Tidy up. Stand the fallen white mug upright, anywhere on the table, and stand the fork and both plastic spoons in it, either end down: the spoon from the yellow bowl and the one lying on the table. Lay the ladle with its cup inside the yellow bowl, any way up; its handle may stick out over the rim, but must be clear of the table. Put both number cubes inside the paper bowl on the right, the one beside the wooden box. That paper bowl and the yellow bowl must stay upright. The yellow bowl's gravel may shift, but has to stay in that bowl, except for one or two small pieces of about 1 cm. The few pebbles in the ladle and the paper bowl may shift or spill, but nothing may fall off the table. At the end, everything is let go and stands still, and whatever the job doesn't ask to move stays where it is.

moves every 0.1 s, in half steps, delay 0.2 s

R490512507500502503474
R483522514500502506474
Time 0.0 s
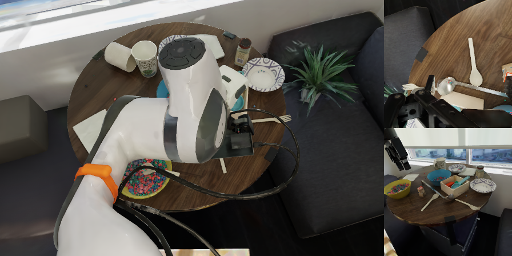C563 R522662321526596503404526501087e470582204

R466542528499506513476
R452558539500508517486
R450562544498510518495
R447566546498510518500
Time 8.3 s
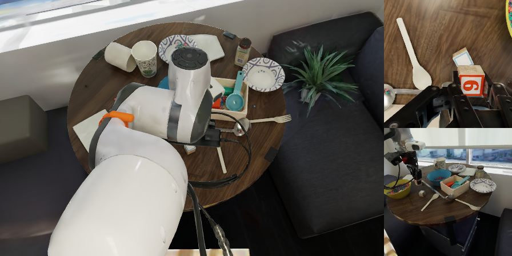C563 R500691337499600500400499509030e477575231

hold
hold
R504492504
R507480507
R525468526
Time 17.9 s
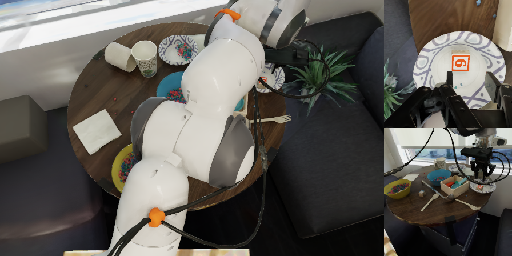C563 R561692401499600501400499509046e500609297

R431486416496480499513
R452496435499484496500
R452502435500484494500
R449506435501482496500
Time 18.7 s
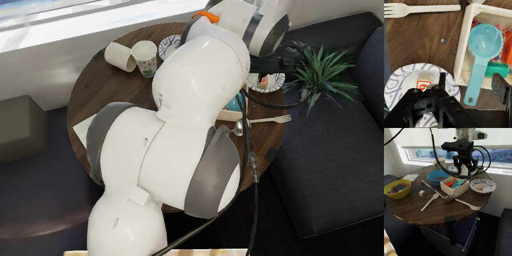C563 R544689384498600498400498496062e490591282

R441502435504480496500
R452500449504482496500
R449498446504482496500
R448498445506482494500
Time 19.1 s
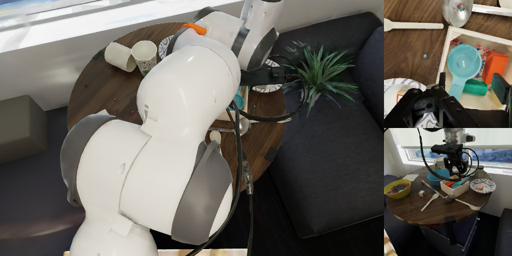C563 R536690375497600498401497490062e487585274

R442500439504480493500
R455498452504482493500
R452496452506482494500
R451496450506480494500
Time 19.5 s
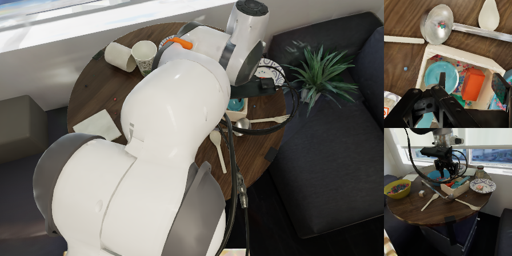C563 R527691366497600497401497483062e484581265

R447498443506480494500
R458496455506482494500
R455496455506482494500
R452498452507482493500
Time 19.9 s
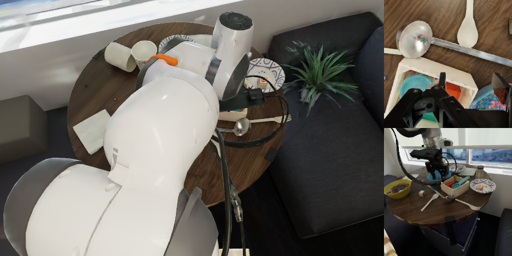C563 R518692357497600497403496477062e481578256

R447500446507480493500
R459498459507482493500
R462498462507482493500
R469500469507484493500
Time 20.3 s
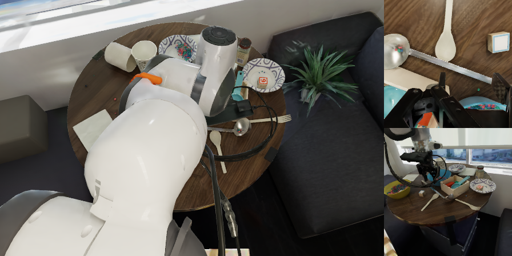C563 R510694348497600497405496470062e479576248

R472502472506484494500
R475502477506486494500
R482498484506488494500
R489496494507490493500
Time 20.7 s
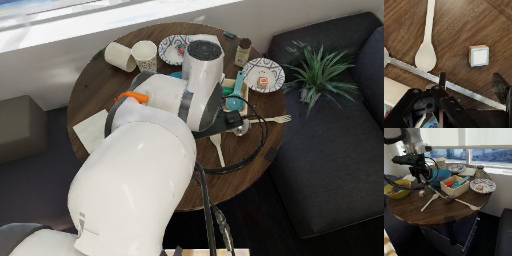C563 R504696342497600496406496465062e478575241

R494494500507490493500
R497494503507490493500
R497494506507490493500
R497494506506490494500
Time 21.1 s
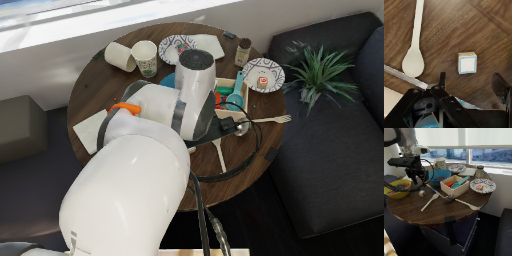C563 R501697338497600497407496463062e477575237

R497494506506492494500
R500494508506492494500
R503492511507492493500
R507490516507494493500
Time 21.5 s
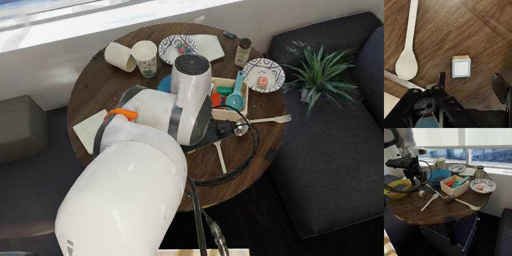C563 R499698336497600496408496461062e477575236

R508488517506494494500
R510486518506494494500
R510486521506494494500
R511486520506494494500
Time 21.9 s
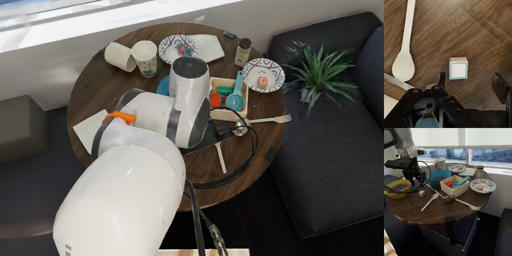C563 R498698336498600497408497461062e476575235

R510488518506496494500
R508490514
R507494510
R507498504
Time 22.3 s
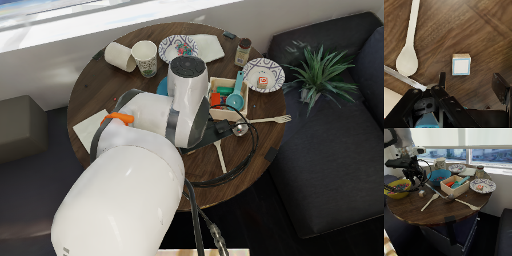C563 R499697338500600499409500458062e476575234

R506500503
R506500503
R504500501
hold
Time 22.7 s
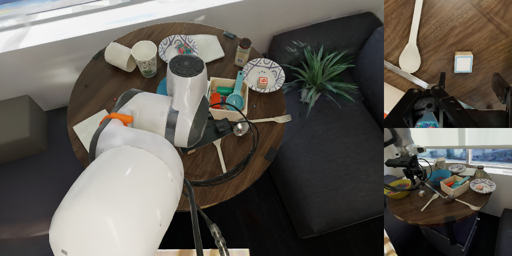C563 R499697338500600500409500458062e476575234

hold
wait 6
R500512500499498501490
R500522500499496501490
R501544499499492501492
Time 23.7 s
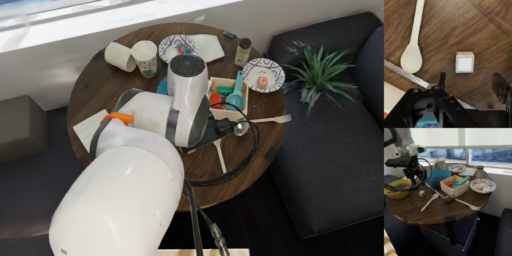C563 R499697338500600500409500458059e476575235

R503562500500488500500
R503576500501490501500
R503584497501492501500
R501572496
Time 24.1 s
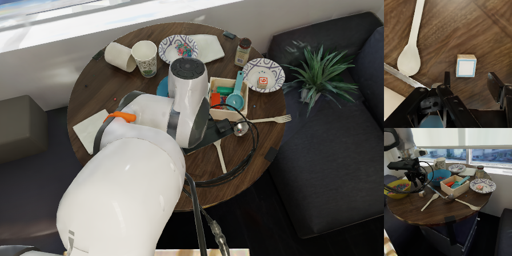C563 R500703338501600499411500454051e477575240

R500556497
R500532497
R499516499
R497506497
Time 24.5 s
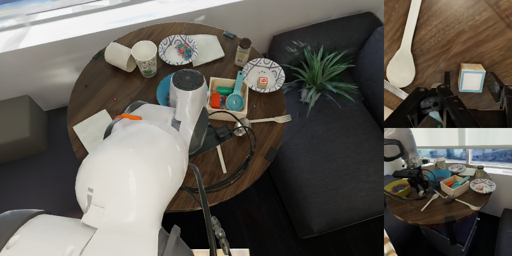C563 R500712338501600498412500452051e478575246

R497502497
R497500497
R499500496
R496500496503502503460
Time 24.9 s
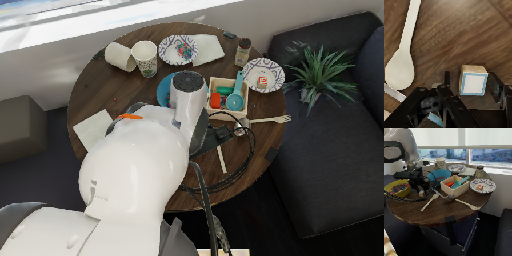C563 R500713338501600498412500452051e478576248

R493500496503502503460
R490498496503500503460
R492498497501500501460
R494496497501500501469
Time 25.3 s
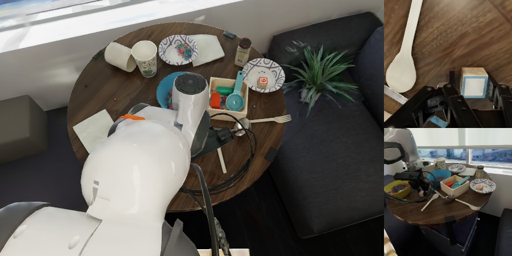C563 R501714338500600499412500453031e478576247

R497496497500500500470
R499496499500500500470
R500496500500500500470
hold
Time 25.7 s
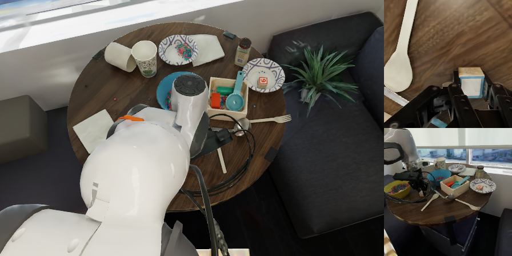C563 R500713338500600499412500453029e478575247

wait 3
R501488499
R501476499
R500448497
R500426497
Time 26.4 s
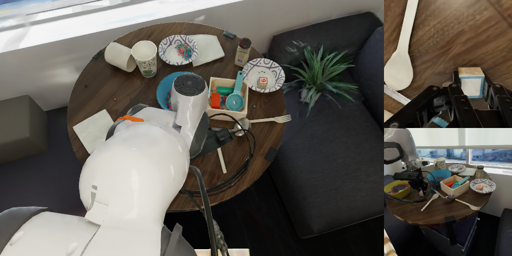C563 R500712338500600500412500453029e478575245

R501420496
R503422500
R504446499
R504468499
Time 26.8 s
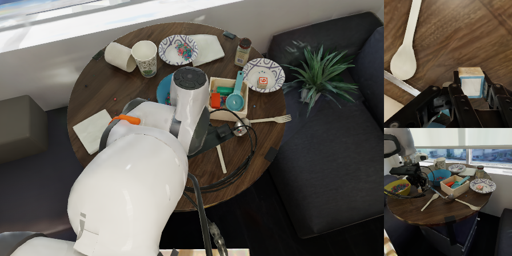C563 R499703338499600501412500453029e477575239

R507486499
R507496499494500497490
R508498500494500497490
R508498500494500497490
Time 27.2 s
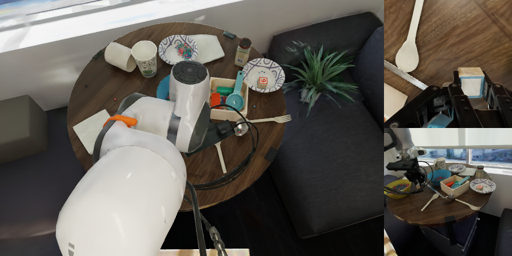C563 R499699338499600502412500452029e477575235

R507496501
R507498504
R507500504
R504502504
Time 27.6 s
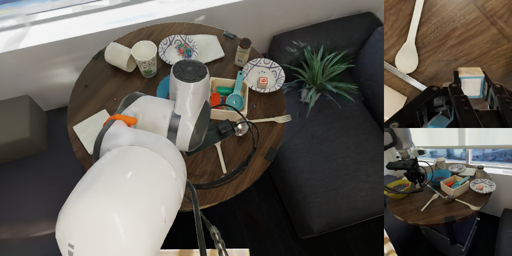C563 R499699337499600500412499452029e477575235

R503504503
R503506503
R501504501
hold
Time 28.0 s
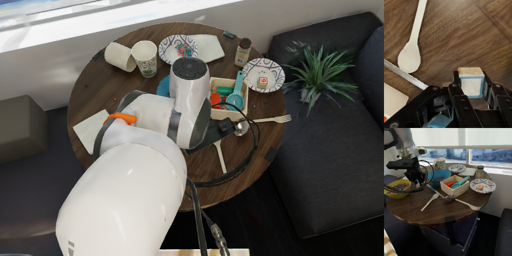C563 R500699338500600499412499452029e477575236

hold
hold
hold
R508486509501504499490
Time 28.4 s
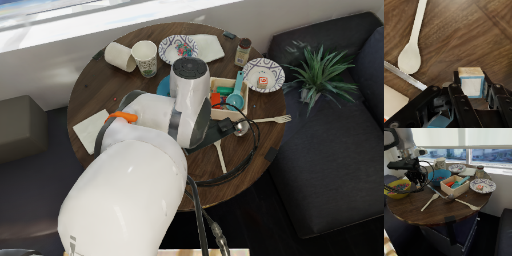C563 R500699338500600499412499453029e477575237

R515474516501506499490
R535448538500512500490
R549430555500518500490
R560434570499520501490
R566450575499520501490
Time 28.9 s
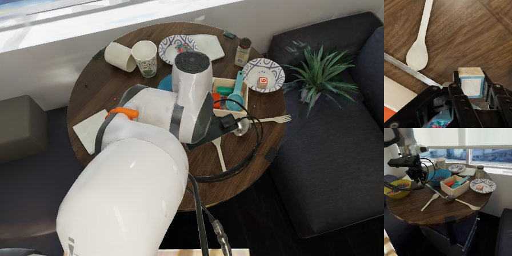C563 R504693342501600500410501457029e477575238

R565470577497518503490
R566488578497518503490
R563498581497518506490
R563502584497518506490
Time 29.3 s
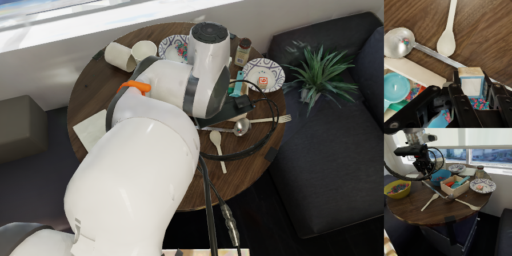C563 R514685352502600501406502466029e478575245

R546504567497514506490
R548502568499514504490
R548500571500516506490
R555498578500518506490
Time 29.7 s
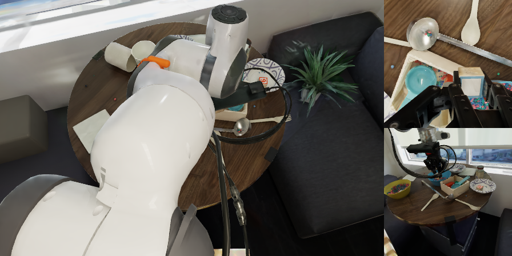C563 R523686361503600499404502473029e481577256

R546498564500514506490
R551502568500514506490
R552502572500516506490
R558502581500518506490
